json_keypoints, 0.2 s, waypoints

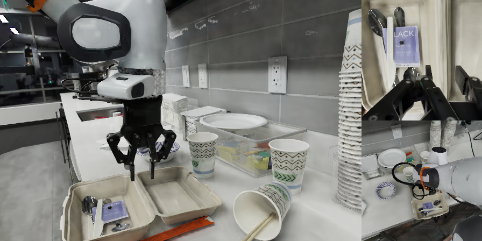R 386 -130 96, -5 12 -99, 92 -38 -9, 37. Camera 151 -544 307, 63 75 -21, 75 -66 -7
{"arm": {"points": [392.1, -144.0, 214.5, 359.5, -118.7, 98.2, 412.0, -140.7, 92.8]}}

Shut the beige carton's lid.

{"arm": {"points": [443.0, -185.4, 199.2, 407.2, -137.4, 90.0, 468.6, -159.6, 80.1]}}
